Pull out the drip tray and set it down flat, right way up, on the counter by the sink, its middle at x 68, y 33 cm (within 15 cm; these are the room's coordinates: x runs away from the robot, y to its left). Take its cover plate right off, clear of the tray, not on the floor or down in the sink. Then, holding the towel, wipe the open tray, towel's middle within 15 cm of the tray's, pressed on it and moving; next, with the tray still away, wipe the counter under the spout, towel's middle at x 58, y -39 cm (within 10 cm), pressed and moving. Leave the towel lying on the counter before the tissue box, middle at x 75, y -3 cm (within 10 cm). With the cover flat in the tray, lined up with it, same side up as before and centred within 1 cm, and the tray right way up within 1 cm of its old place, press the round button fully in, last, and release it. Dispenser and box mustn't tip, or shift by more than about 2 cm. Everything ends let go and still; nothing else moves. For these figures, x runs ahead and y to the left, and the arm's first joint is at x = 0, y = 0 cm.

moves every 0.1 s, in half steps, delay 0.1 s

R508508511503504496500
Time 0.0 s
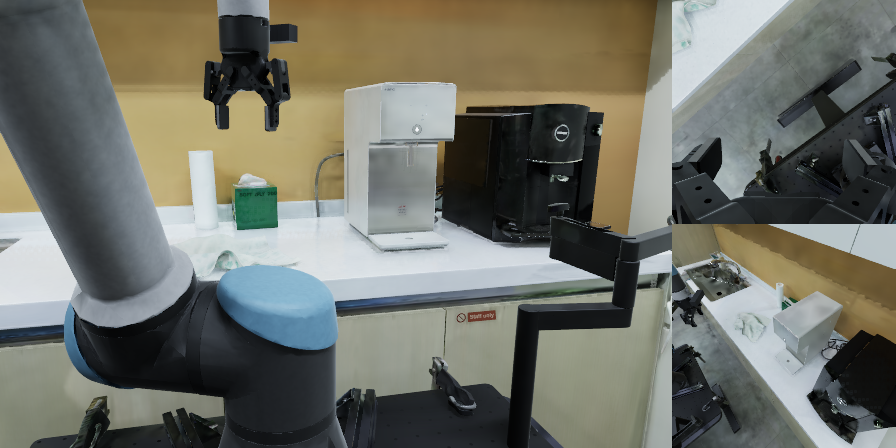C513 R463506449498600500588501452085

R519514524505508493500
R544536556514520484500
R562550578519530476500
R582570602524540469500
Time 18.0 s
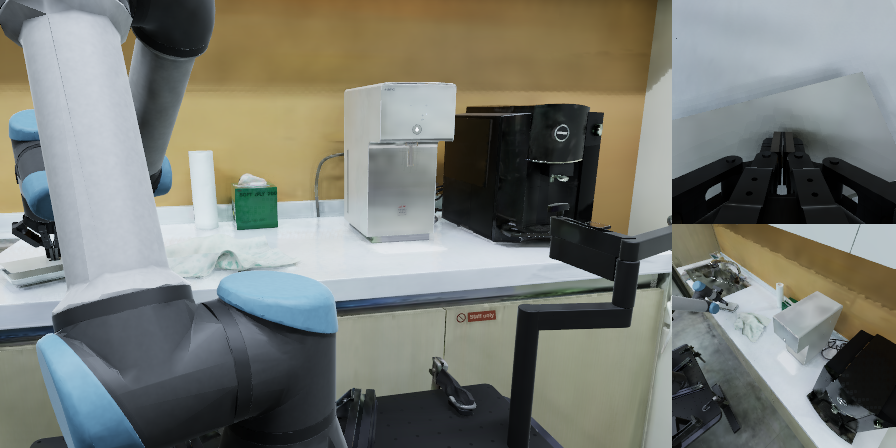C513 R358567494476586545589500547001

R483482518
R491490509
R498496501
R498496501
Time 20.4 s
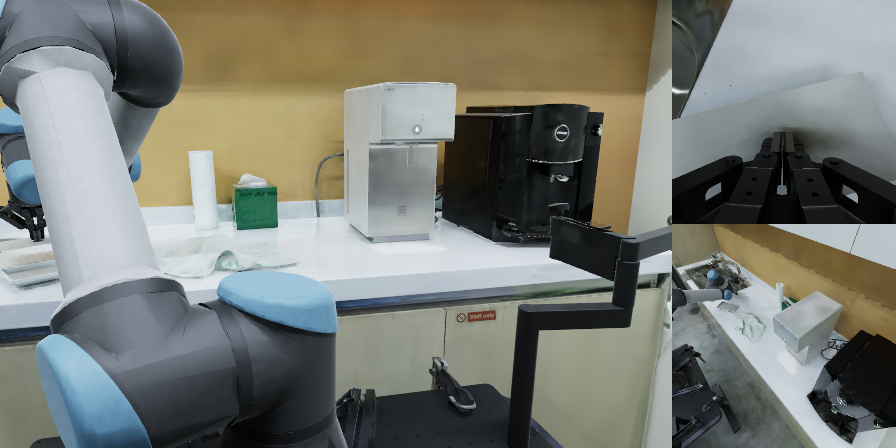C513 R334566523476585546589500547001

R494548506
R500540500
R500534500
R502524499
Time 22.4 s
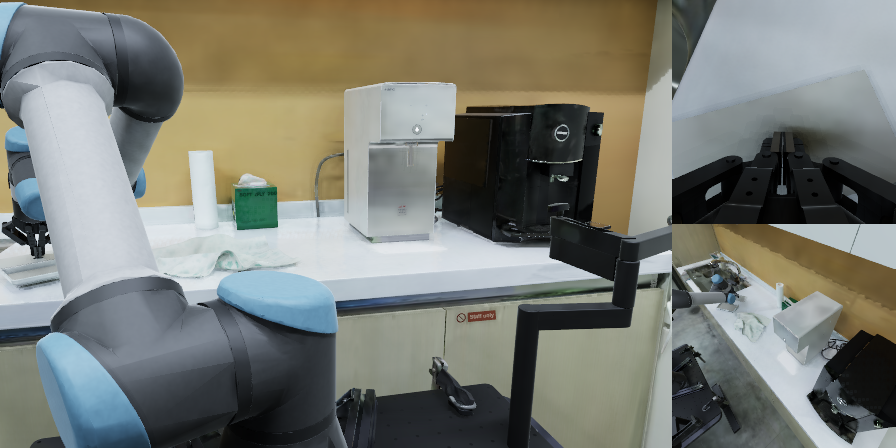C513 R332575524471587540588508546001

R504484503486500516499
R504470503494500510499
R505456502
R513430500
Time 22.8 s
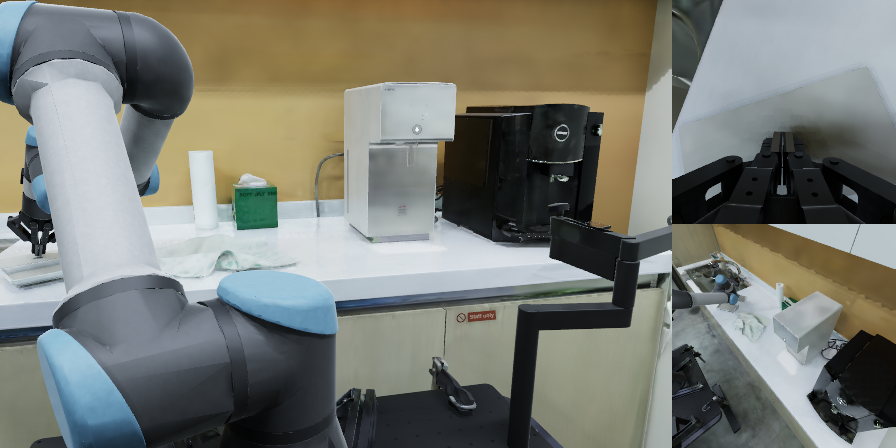C513 R333573524464587534587519546001

R521410498
R549384494501494497540
R572370491500486496540
R612396488500466487540
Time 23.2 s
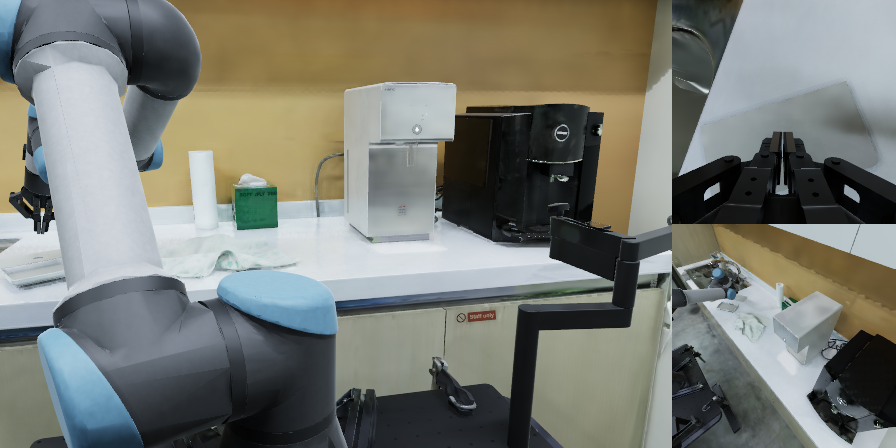C513 R338559524464587533586518547010

R633430486501450481540
R649468486501438477540
R646478485501436477540
R647486487501436477529
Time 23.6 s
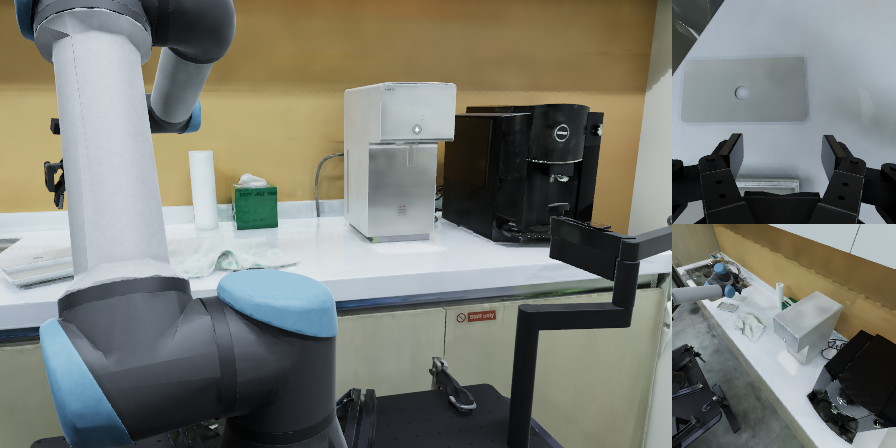C513 R364547521467592520566507575069

R646486485501436477516
R647486487501436477500
R646486485500436475500
R649486486500436475500
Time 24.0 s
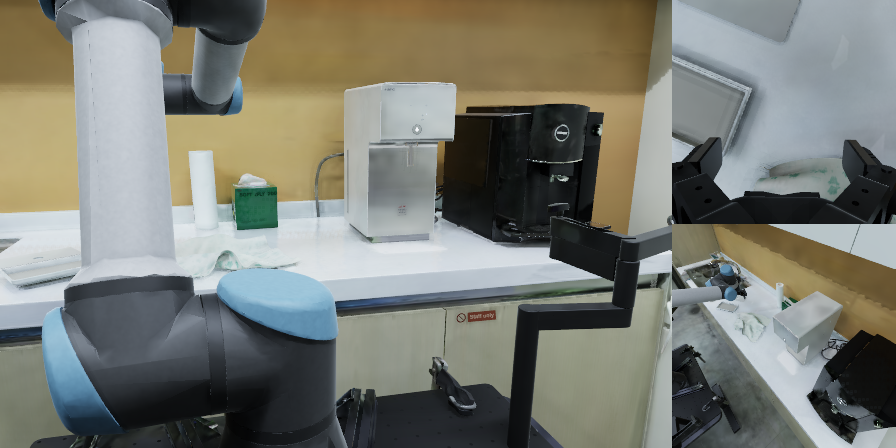C513 R387546519474596510536500593085

R648486484501436477500
R647488487501436477500
R646488485501436477500
R638488487501440477500
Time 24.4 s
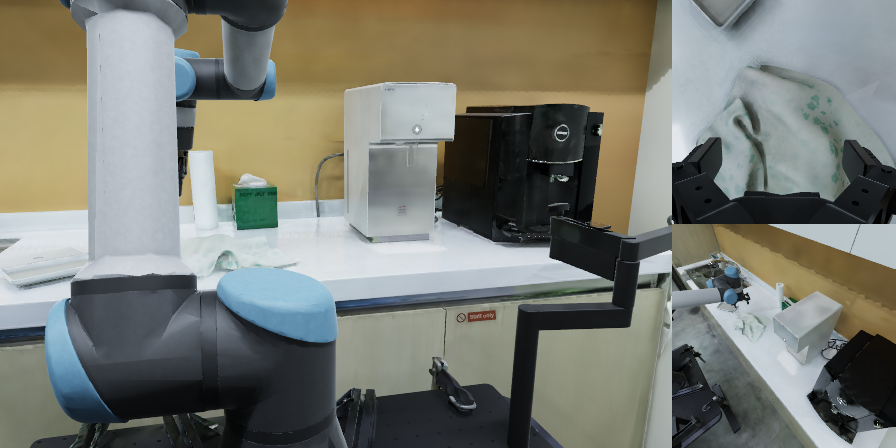C513 R413545517486599502496498600085

R628488486500444479500
R595492490500460484500
R568492491501472488500
R531494495502488495500
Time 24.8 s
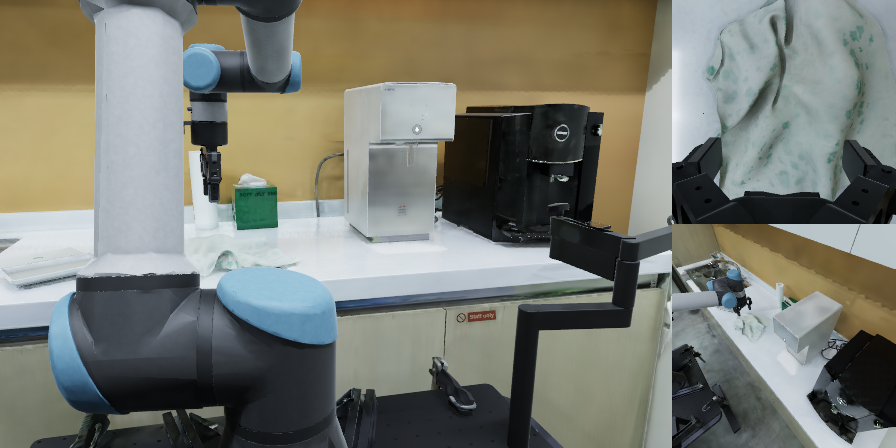C513 R434544515498600499465500594085

R516494496
R504494498
R503494496
R501494497
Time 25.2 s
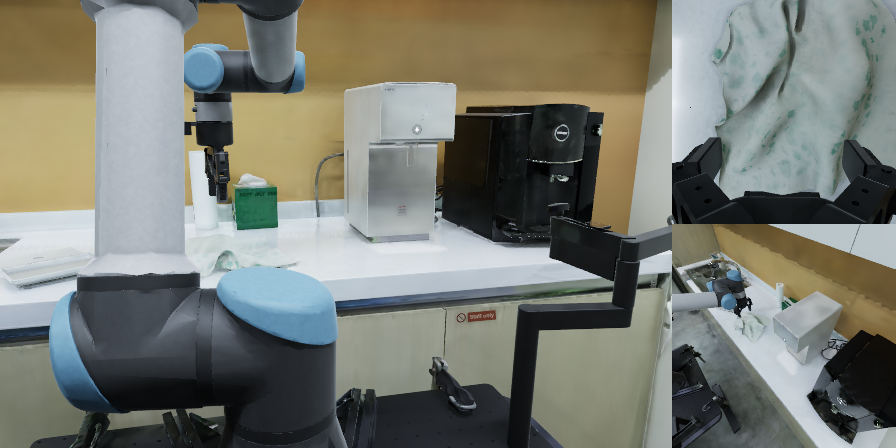C513 R436544515500600500461500592085

R502496499
hold
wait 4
R498510492503500501500
R498522483505500502500
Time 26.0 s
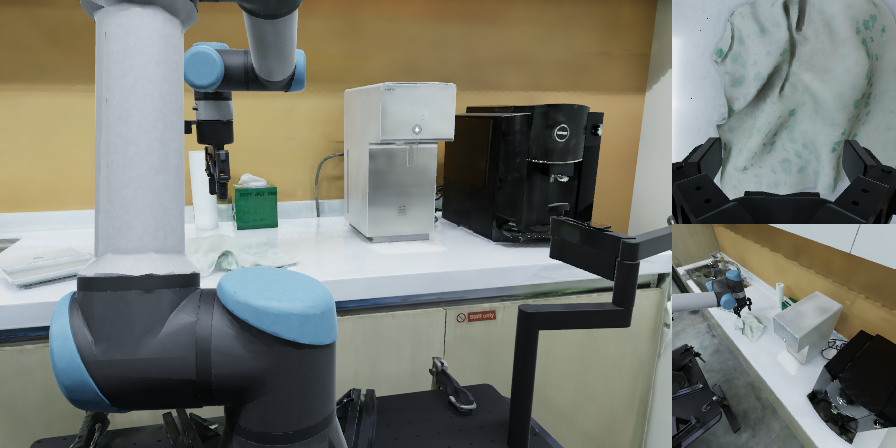C513 R437544515500600500461500592085

R496550463512500505500
R495568453515500508500
R496584441518500508500
R497584443518500508500
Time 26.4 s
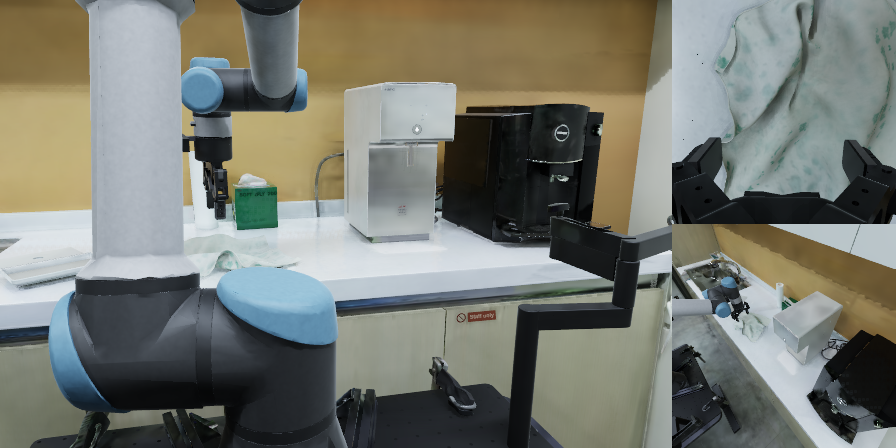C513 R436553508497600508461492592085

R496572454515500508500
R496558468512500505500
R497542486506500503500
R499536494
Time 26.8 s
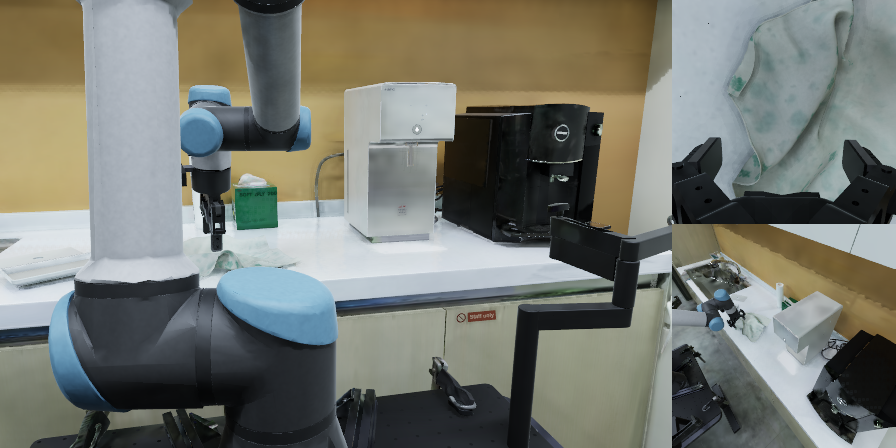C513 R435565501493598517462482591085

R496532502
R497536504
R497536504
R496534502
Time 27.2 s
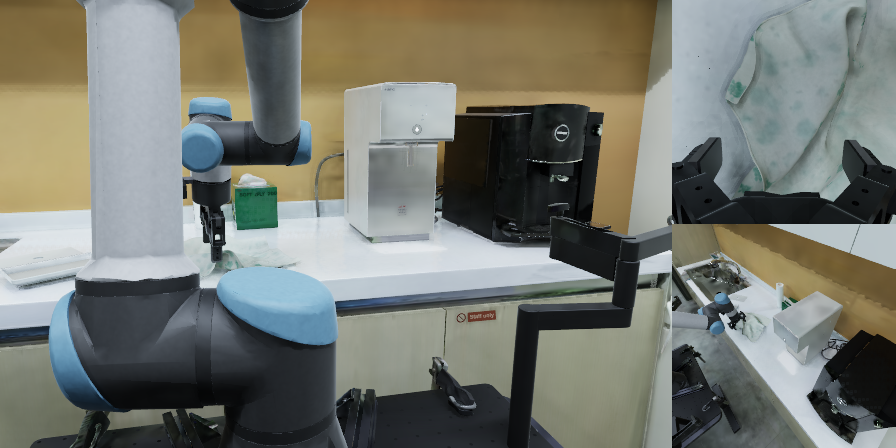C513 R435570501492598518462480590085

R497524499
R499514498
R499508498499500498460
R499506498499500498460
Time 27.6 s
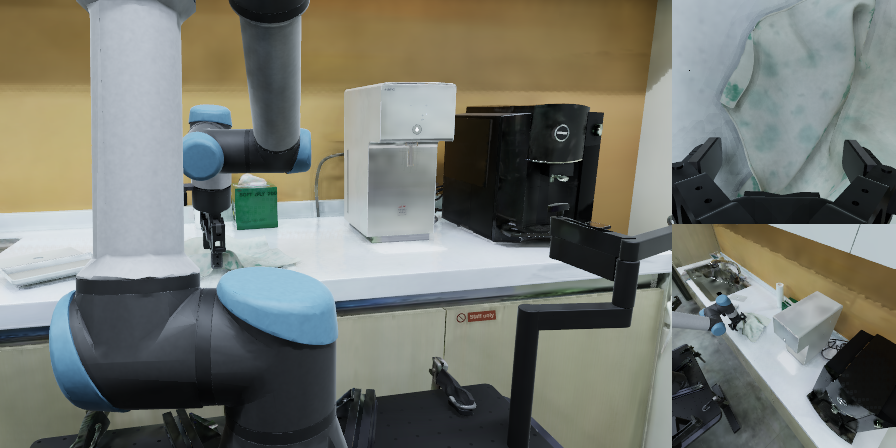C513 R435573502492598518462480590083

R499506498500500500460
R499504498498500501460
R499502498500500500460
R500498500499500498460
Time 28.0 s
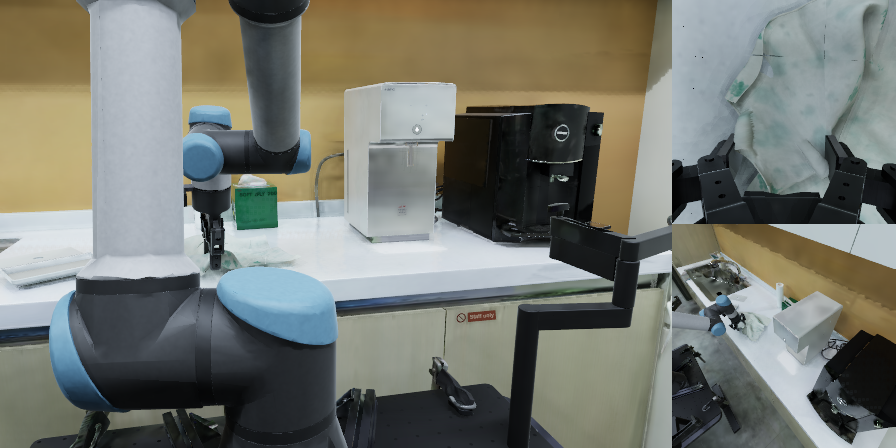C513 R435573501492598518462481591056

R500498500500500500460
hold
R499498498500500500460
R499498498500500500460
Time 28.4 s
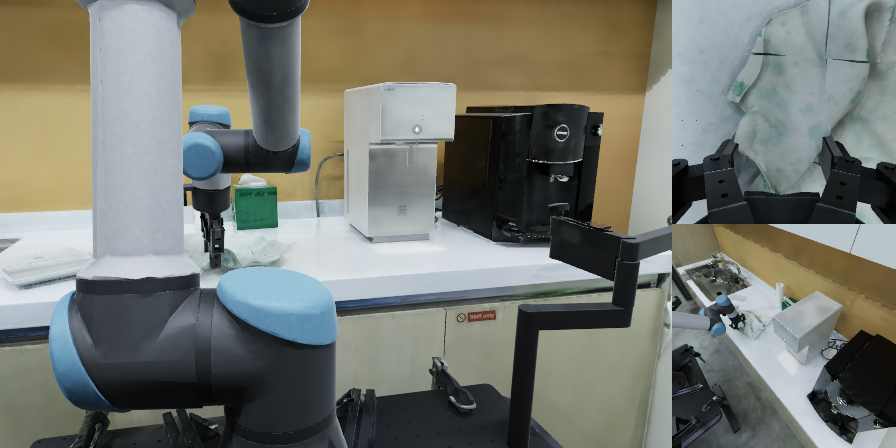C513 R435573501492598518462481591052

R499498498500500500460
R499498498500500500460
hold
hold
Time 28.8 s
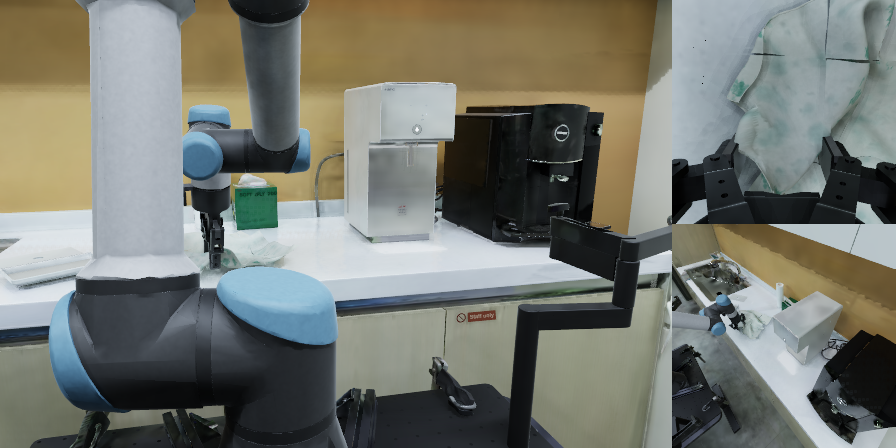C513 R435573501493598518462481591052

hold
hold
hold
hold
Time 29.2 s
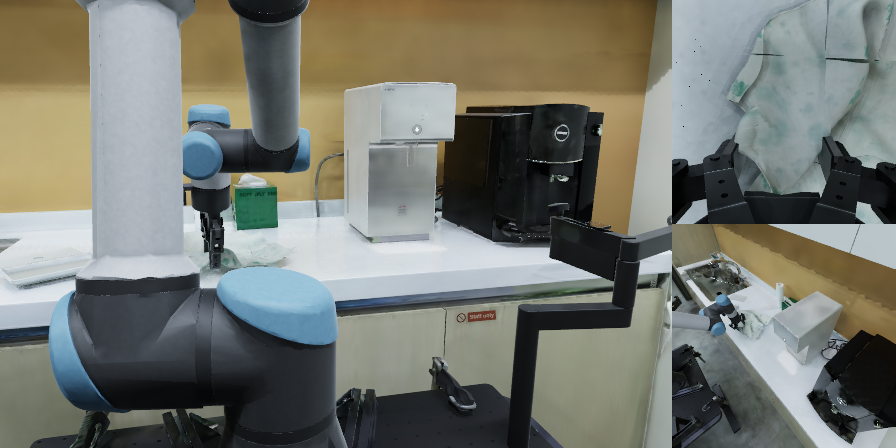C513 R435573501493598518462481591052

hold
R500486500
R500472500
R496450500
R494440501
R479412500
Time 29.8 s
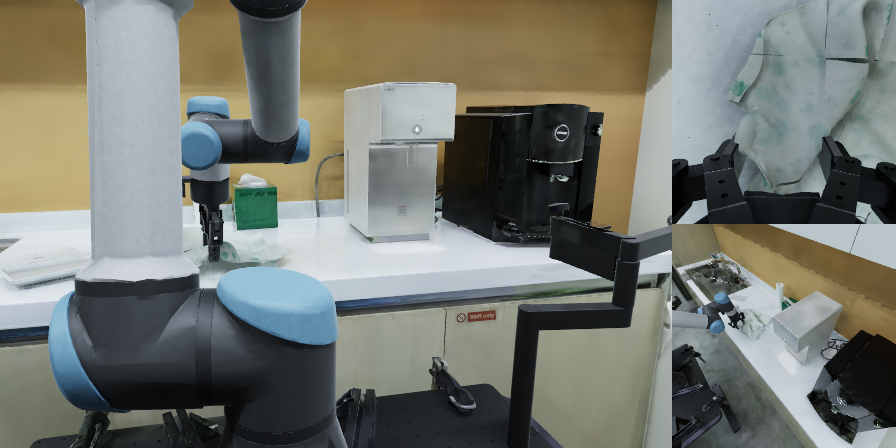C513 R434567501493598517462481591052

R469394496
R434384499500518500490
R410392505500536500490
R389426514500556500490
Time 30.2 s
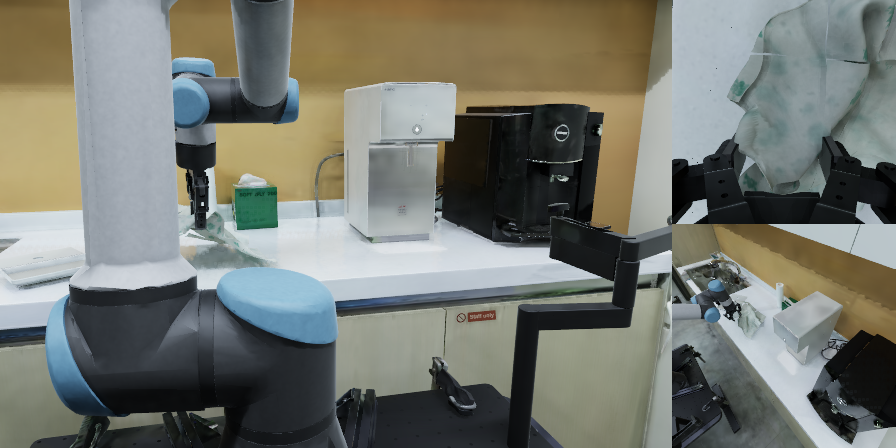C513 R424547500494598517471482594052

R390456516502562499490
R391484517500568500490
R391488517500568500490
R392494519500568500490
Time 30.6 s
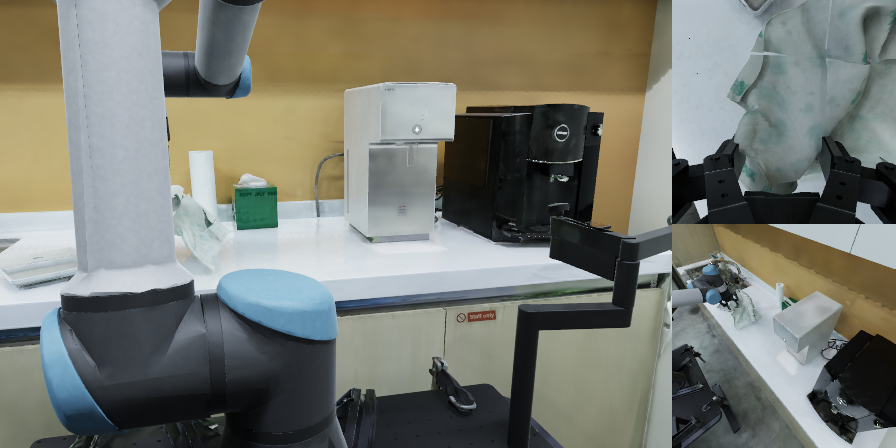C513 R407541502501598519505481598052

R392494519500566500490
R391496517500566500490
R389498517500566500490
R393518503500558500490
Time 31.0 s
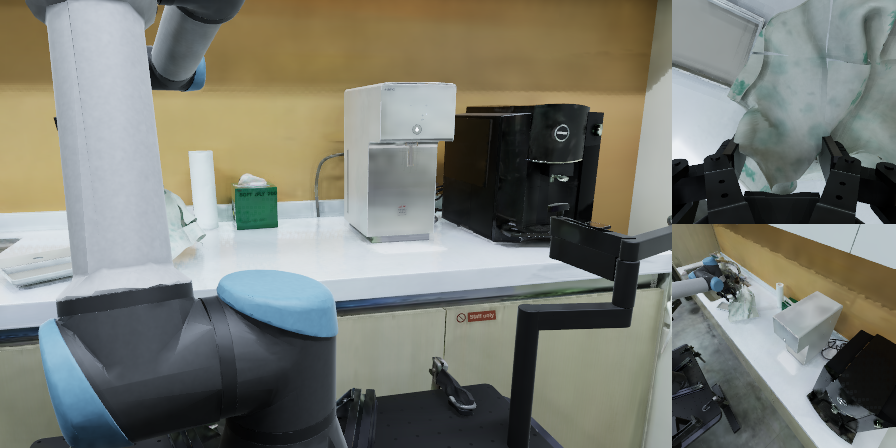C513 R388539505508598517545481587051

R398538491500548500490
R415562473500528500490
R429574465499514498490
R446580459
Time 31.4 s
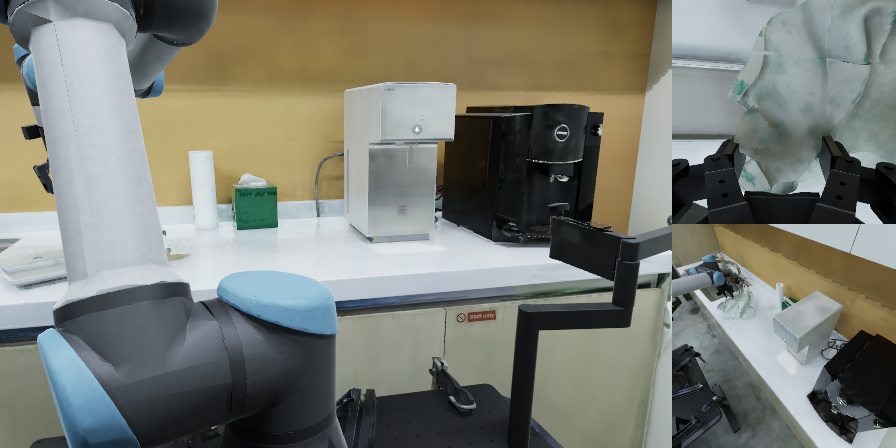C513 R370546502512598514567481572051

R451580460
R463570470
R474562480
R484550488
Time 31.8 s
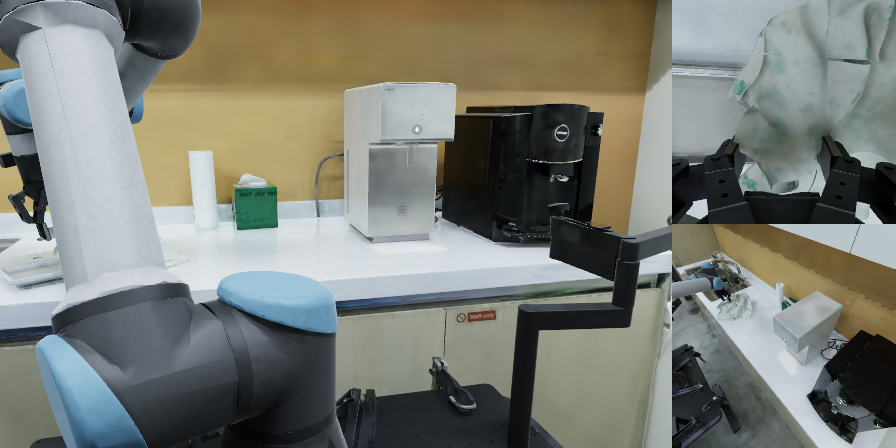C513 R362558496513598514567481572051

R488546490
R493530495
R497518499
R500508500
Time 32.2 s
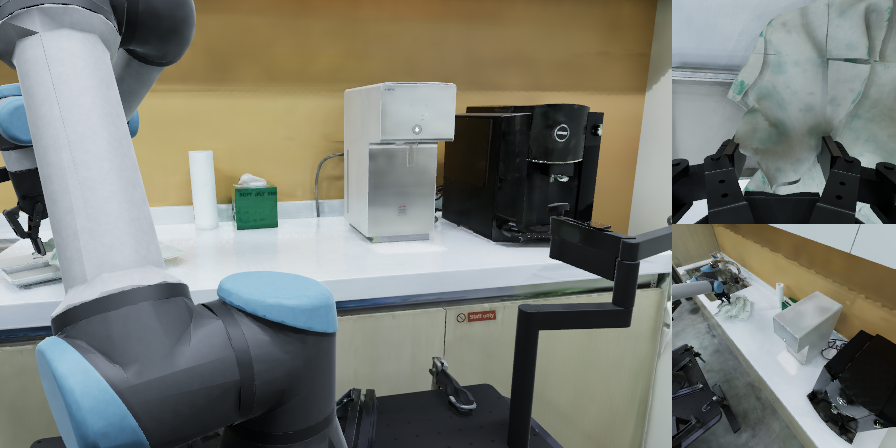C513 R361564494513598514567481572051

R500508500
R500506500
hold
hold
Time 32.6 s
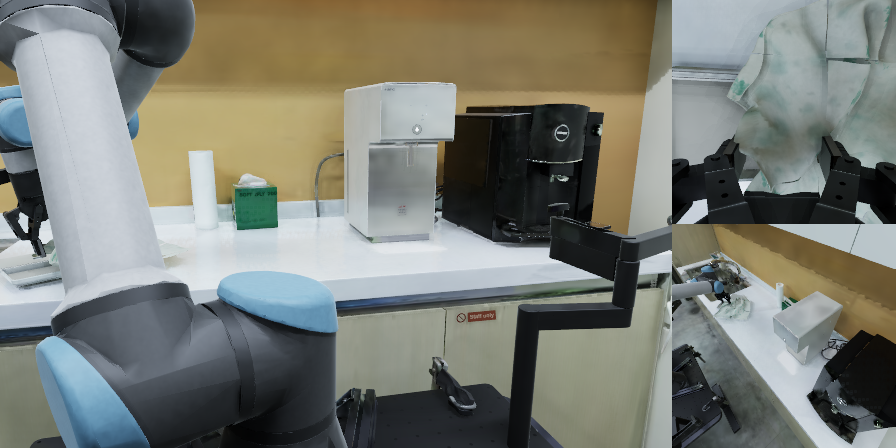C513 R361564494513598514567481572051

hold
hold
R492504493
R484506486
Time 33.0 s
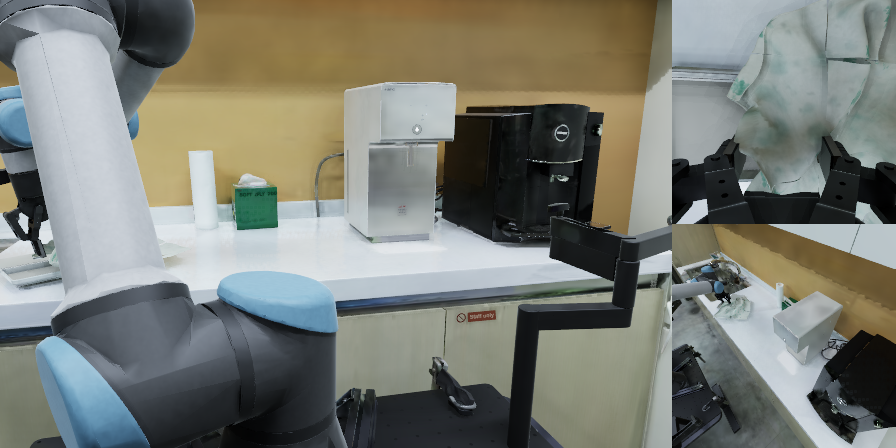C513 R360565494513598514567481572051

R470510473
R461512466
R464512467
R470508473
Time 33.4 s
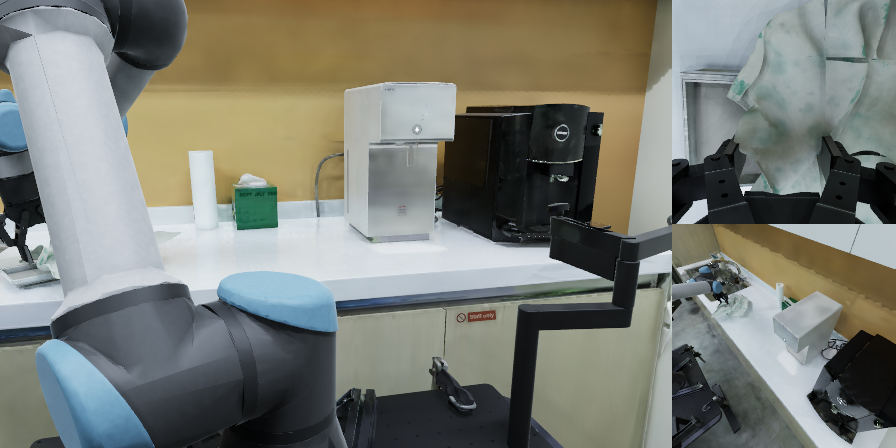C513 R355567489513598513567481572051

R484504486
R492504493
hold
hold
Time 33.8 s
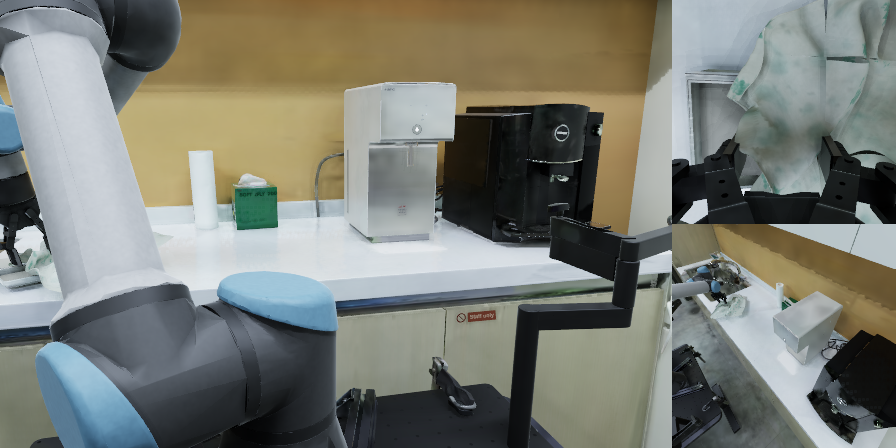C513 R353567487513598514567481572051

hold
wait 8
R507502505
R516504512
R530504527
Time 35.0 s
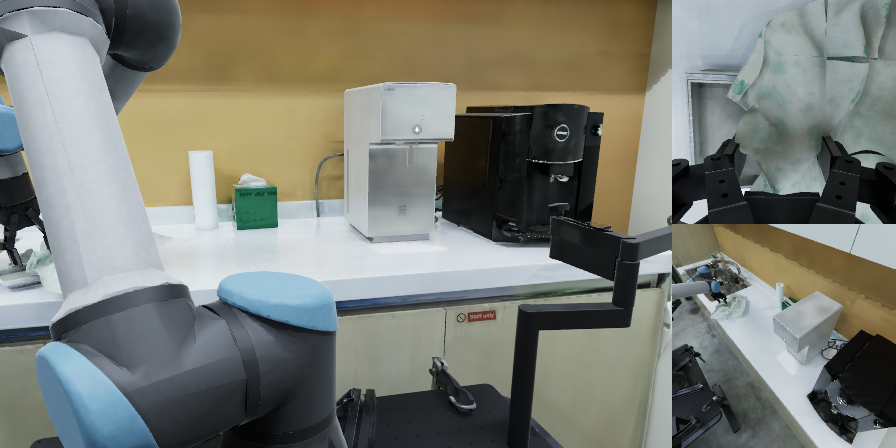C513 R353567487513598514567481572051

R539504536
R541506535
R500500500
R500500500
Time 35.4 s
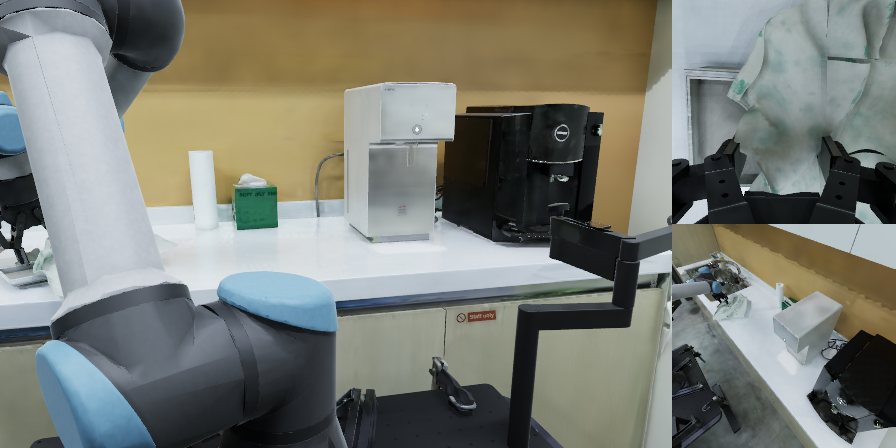C513 R356567491513598514567481572051

R472498474
R491500491
R494498494
hold
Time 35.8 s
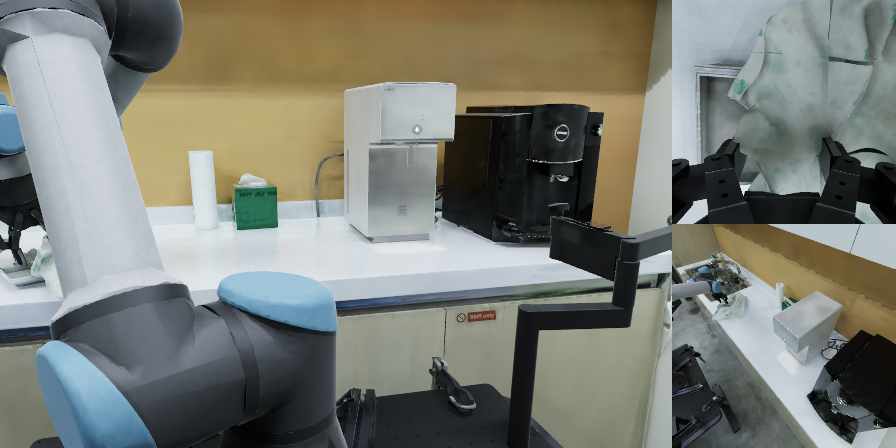C513 R354567489513598514567481572051

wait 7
R513498511
R526500523
R538500532
R540502533
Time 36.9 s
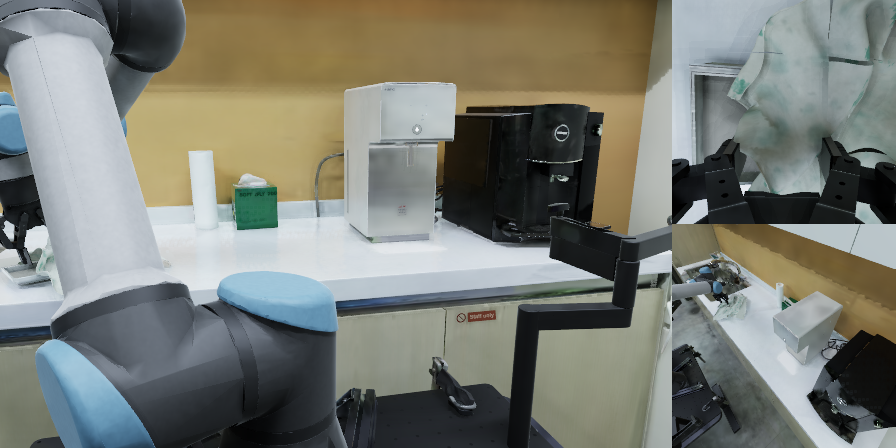C513 R356568491513598513567481572051

R519500515
R498500496
R474500473
R466502466
